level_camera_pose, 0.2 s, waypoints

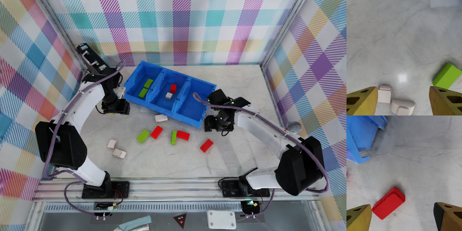R 184 741 358, -3 98 19, 100 3 5, 64. L -260 708 425, 0 99 11, 100 1 -9, 52. Camera 852, -1 87 50, 100 1 0
R546685340497598519600503505064 L435677356500599511600501491052

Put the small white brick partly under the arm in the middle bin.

R547678346490595530596501527064 L430678344500600503600500493053
